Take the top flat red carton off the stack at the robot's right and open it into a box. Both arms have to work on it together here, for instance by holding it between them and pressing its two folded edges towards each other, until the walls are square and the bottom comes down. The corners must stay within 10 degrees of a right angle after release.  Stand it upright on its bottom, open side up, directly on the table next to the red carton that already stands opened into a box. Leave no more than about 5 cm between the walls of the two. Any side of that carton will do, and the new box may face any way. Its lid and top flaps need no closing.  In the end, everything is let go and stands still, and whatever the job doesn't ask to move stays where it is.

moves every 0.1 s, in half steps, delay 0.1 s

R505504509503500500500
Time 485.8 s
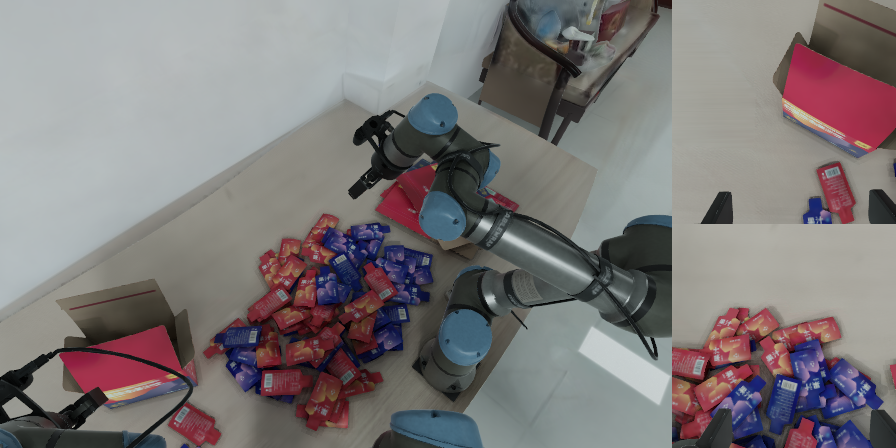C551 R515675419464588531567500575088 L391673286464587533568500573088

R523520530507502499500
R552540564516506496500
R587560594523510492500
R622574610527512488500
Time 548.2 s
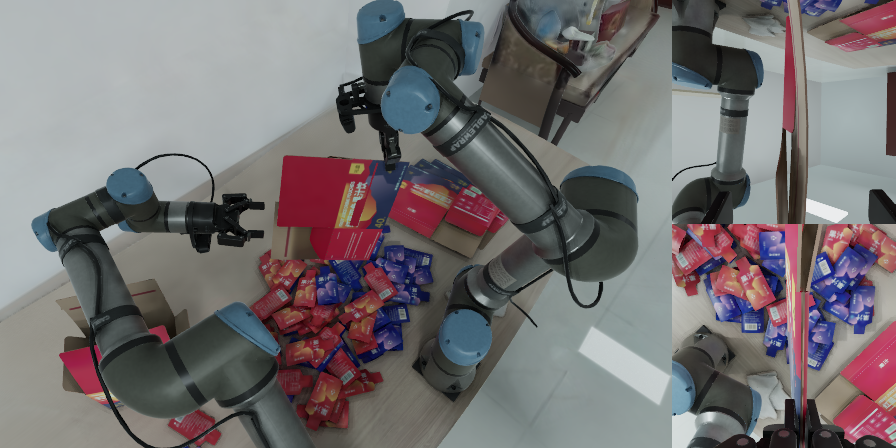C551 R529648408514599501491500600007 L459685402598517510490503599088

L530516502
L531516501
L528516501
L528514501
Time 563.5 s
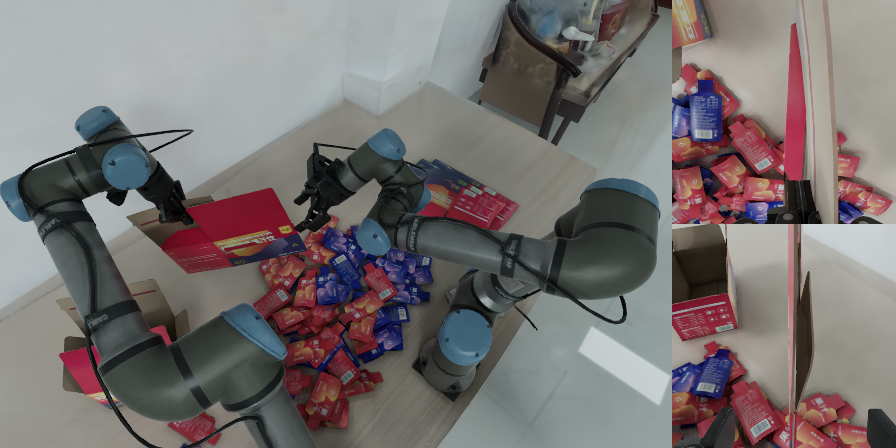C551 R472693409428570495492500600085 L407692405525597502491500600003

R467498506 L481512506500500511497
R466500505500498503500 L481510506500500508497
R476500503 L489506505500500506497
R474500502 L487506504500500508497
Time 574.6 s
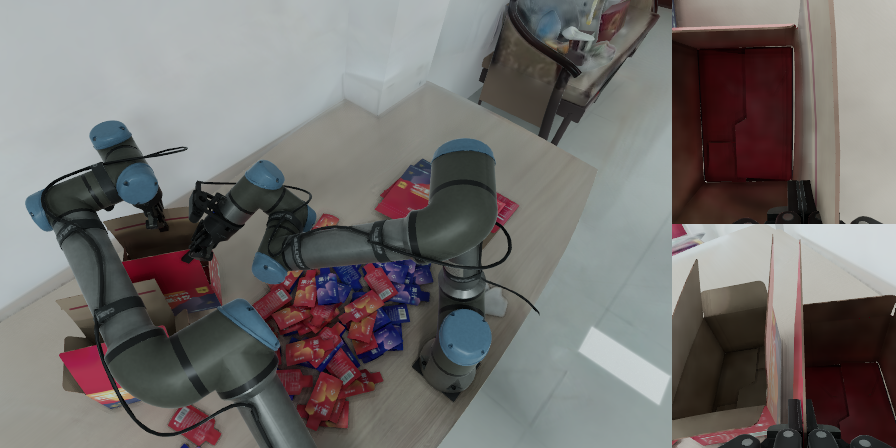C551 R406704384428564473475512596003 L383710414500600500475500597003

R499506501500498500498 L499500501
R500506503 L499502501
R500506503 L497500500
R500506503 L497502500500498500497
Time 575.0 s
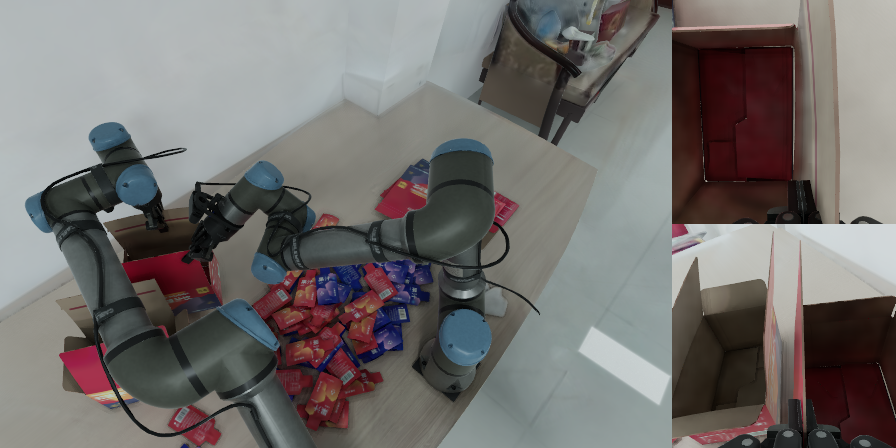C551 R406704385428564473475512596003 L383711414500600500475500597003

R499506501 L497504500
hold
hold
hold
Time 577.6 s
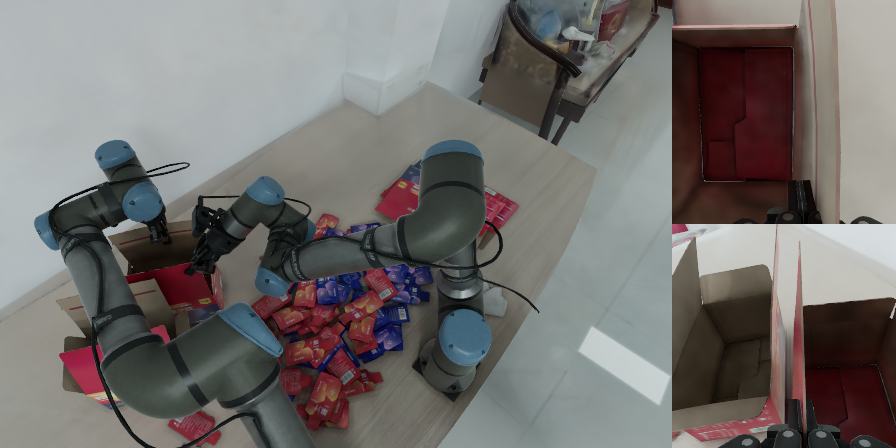C551 R406713381428564473475512596003 L383720410500600500474500596003

R500506497
R500504497 L503500497
R500504497
R500504497
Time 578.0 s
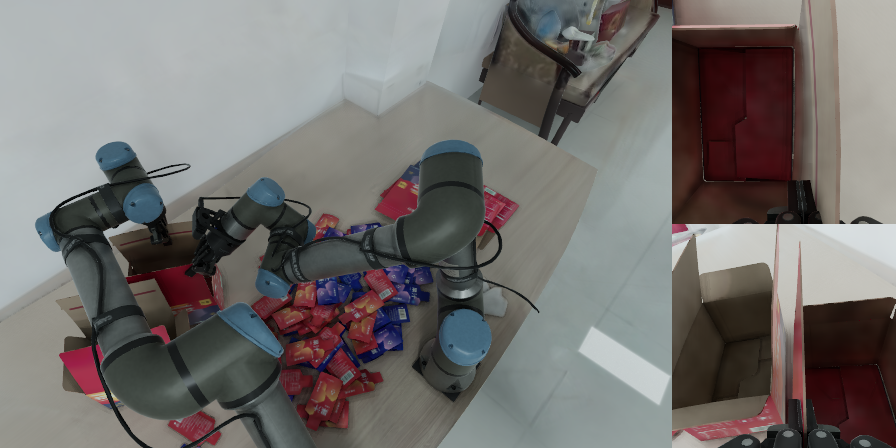C551 R406714381428564473475512596003 L383721410500600500474500596003

L501496499
L501496499
hold
hold
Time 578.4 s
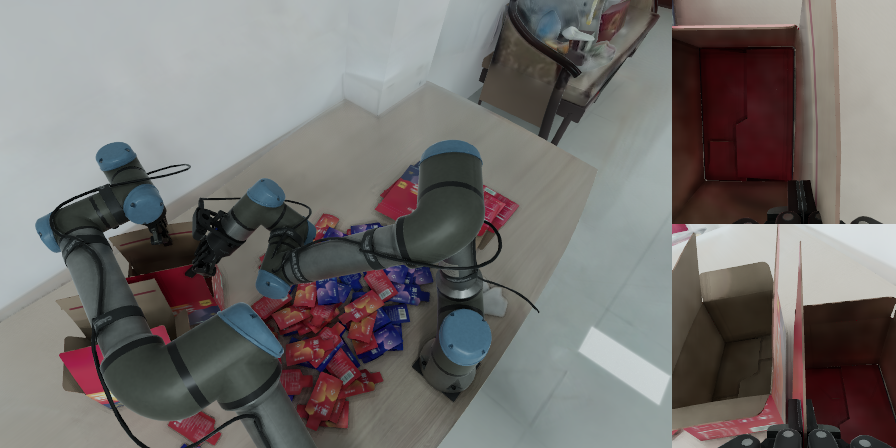C551 R406714380428564473475512596003 L383721410500600500474500596003

hold
hold
R500500500500498500538 L500500500500500500537
R500500500500498500538 L501500501500500500537
R500498500500498500537 L500500500500500500537
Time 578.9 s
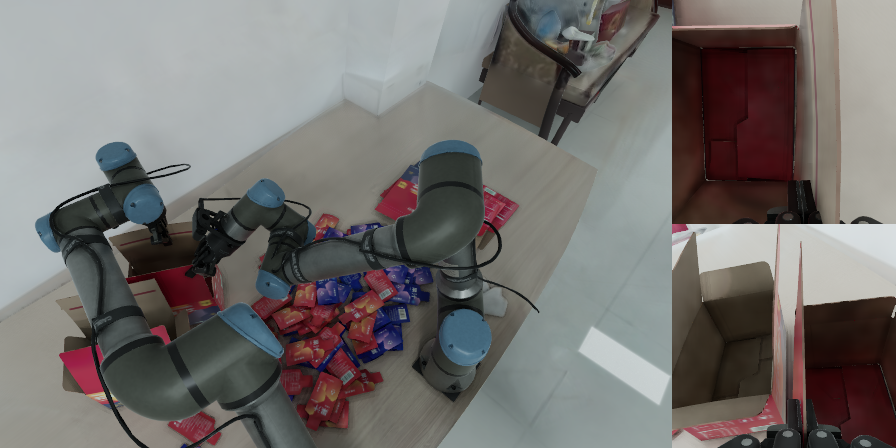C551 R406714380428564472474512596010 L383721410500600500474500596009

R500498500500500500523 L500500500500500500525
R500498500500500500510 L499500501500500500513
hold
hold
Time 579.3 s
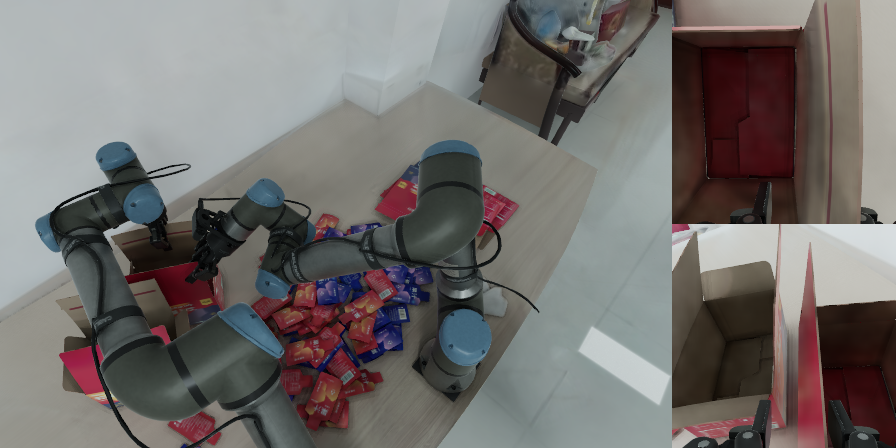C551 R406714380429564472474512596040 L383720410500600500474500596040

L500504500
hold
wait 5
R501490501 L500488500
R506478503 L500476500
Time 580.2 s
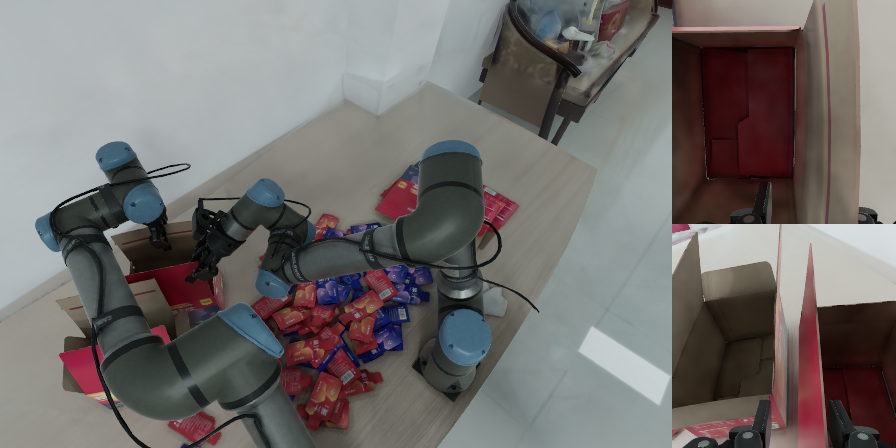C551 R406714380429564472474512596040 L383720410500600500474500596040

R507468504 L500466500
R507468504 L500466500
R506468503 L500466500
R507470502 L499466501
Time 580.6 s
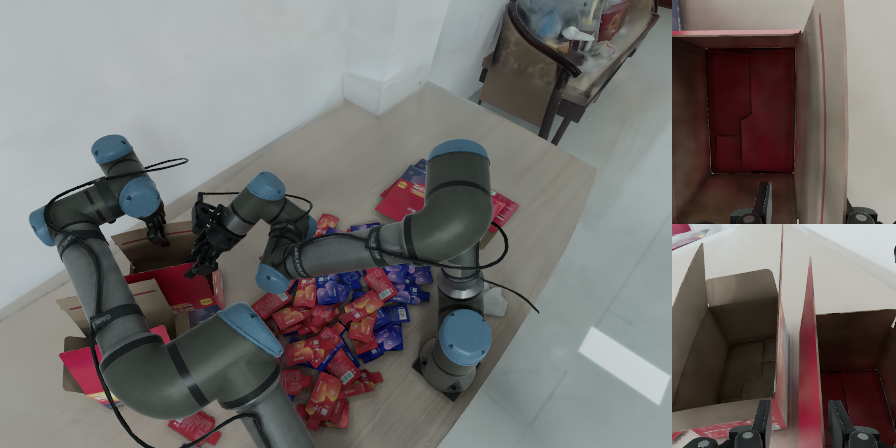C551 R407709381429564472474512596040 L383715410501600500474500596040

R507468502 L499466501
R506470503 L499466501
R506468503 L500466500
R507470504 L500466500
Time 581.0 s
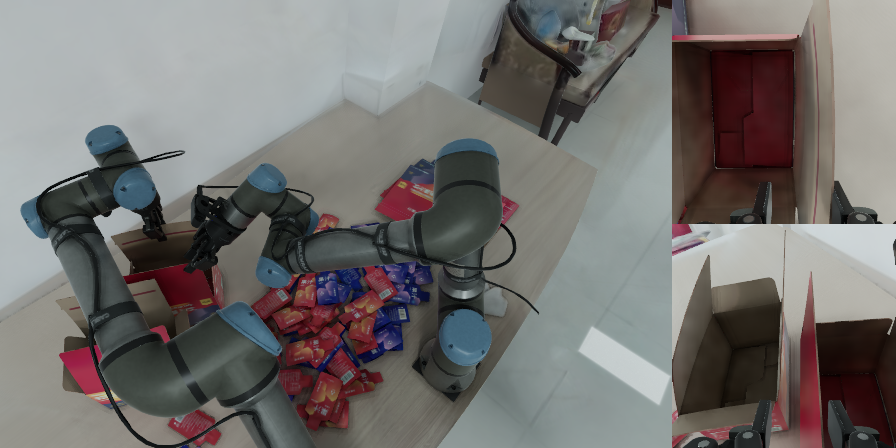C551 R408703381429564472474512596040 L383709410501600500474500596040

R506480503 L500478500
R504480502 L500478500
R504478502 L500474500
R506468503 L499466501
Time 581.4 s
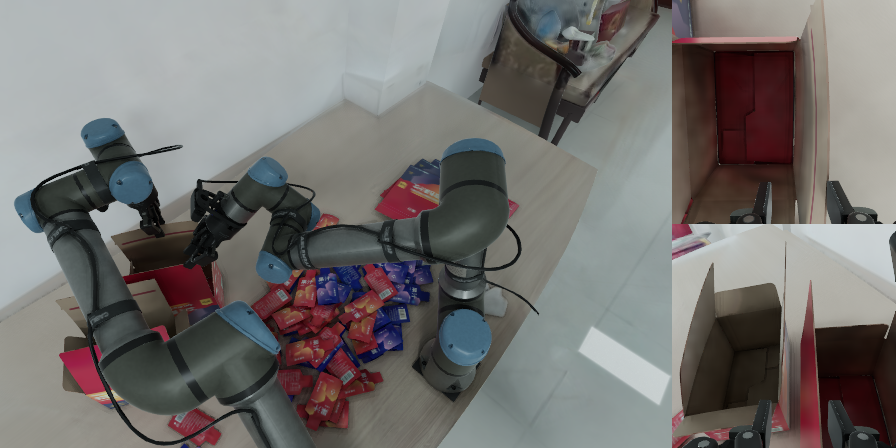C551 R409699381429564472474512596040 L383705410501600500474500596040

R507470504 L499466501
R507468502 L500466500
R504480502 L500478500
R501492501 L500490500
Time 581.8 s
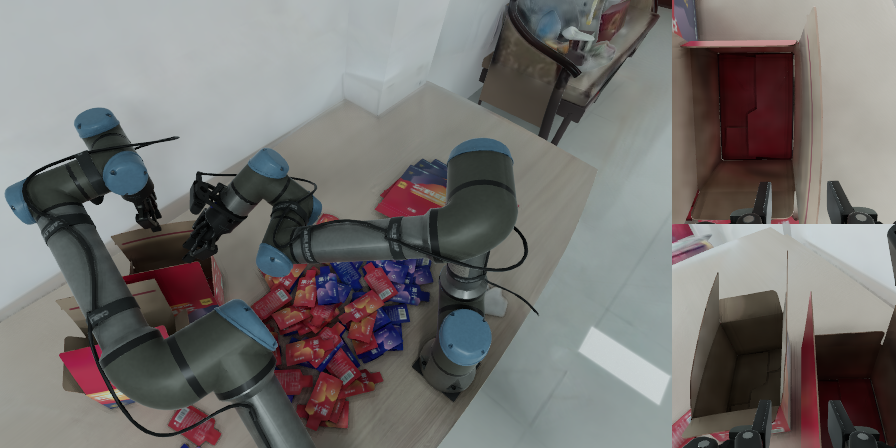C551 R410693382429564472474512596040 L383699410501600500474500596040

hold
hold
hold
hold
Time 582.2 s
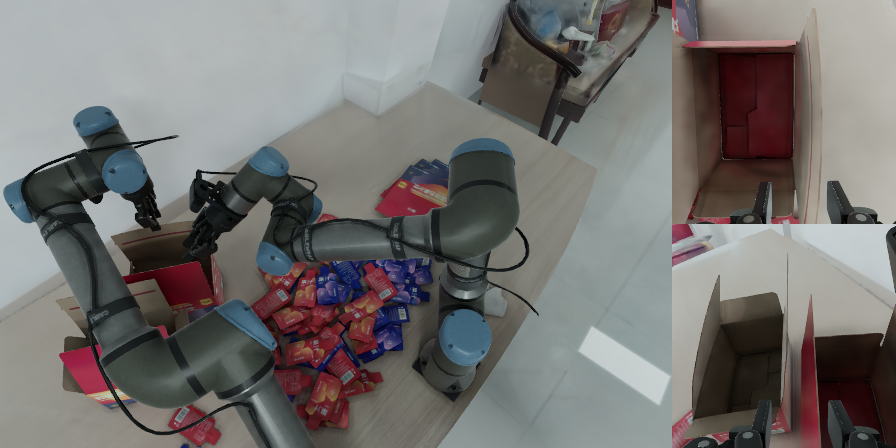C551 R410692382429564472474512596040 L383698410501600500474500596040

hold
hold
hold
hold
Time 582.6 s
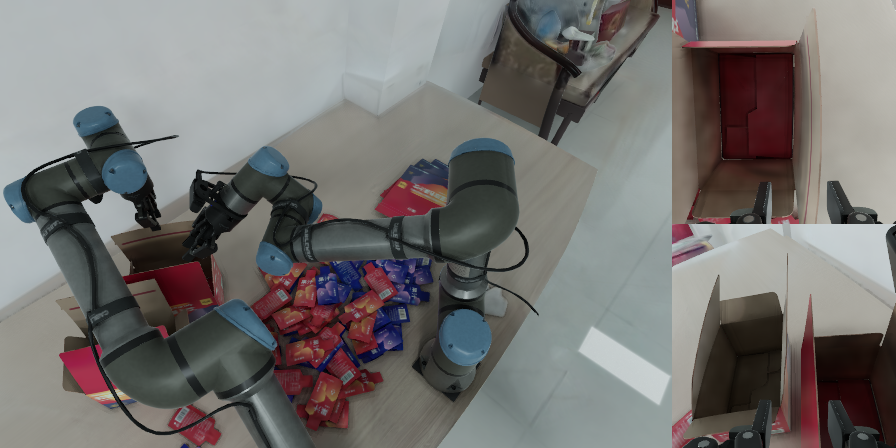C551 R410693382429564472474512596040 L383698410501600500474500596040

hold
hold
hold
hold
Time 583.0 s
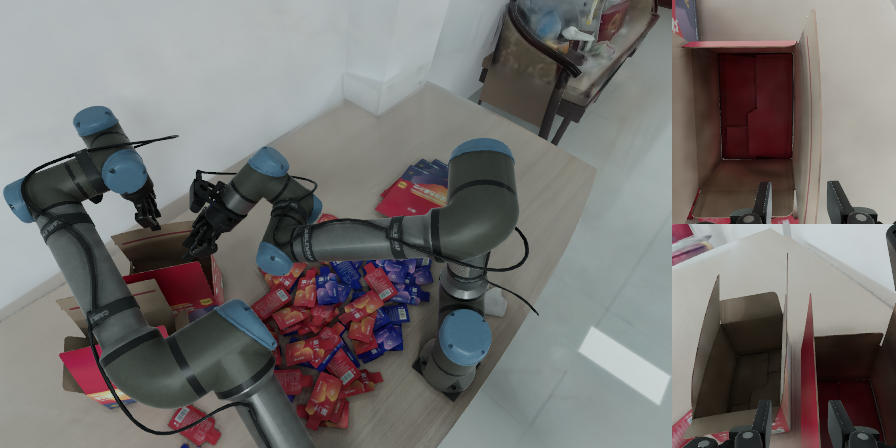C551 R410693382429564472474512596040 L383698410500600500474500596040

hold
hold
hold
hold
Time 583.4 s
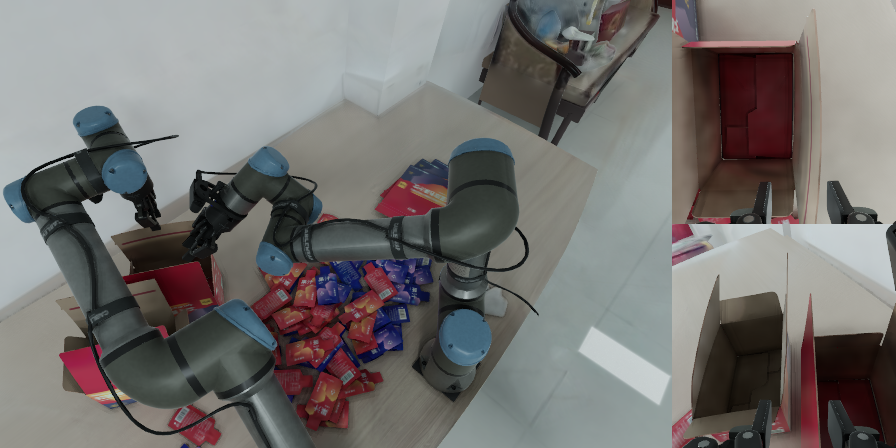C551 R410693382429564472474512596040 L383698410500600500474500596040

done
